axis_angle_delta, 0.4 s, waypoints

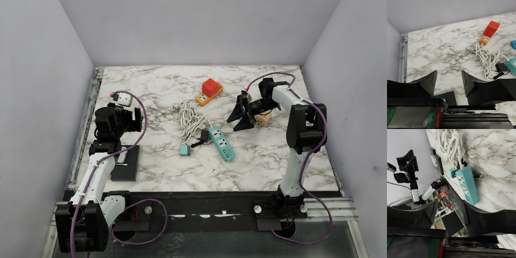R 329 -132 127, -9 86 -50, -8 -51 -86, 67. L 339 276 183, 91 -22 -35, -24 -97 0, 68. Camera -168 41 960, 49 -1 -87, -1 -100 0

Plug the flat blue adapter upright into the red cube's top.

right position: 2.5 -1.7 2.9; rotation: -0.47 0.42 -0.78 23.8; gripper: 8.0
left position: 0.0 0.0 0.0; rotation: -0.08 0.48 -0.87 0.1; gripper: 6.8
